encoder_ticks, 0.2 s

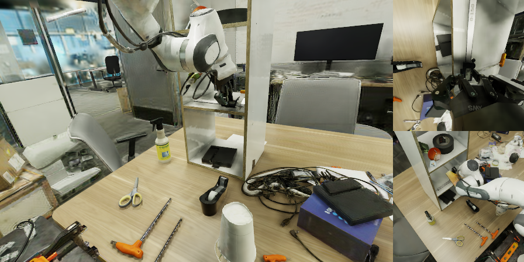R joints 4 36 -4 -94 6 159 84, 809 -1 341, 47 1 -88, 88 2 47, 30. Camera 118 -332 563, 74 54 -41, 56 -83 -7
2090,2456,2000,982,2117,3861,3008,30

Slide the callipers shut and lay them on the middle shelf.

2084,2457,2006,983,2117,3860,3000,46
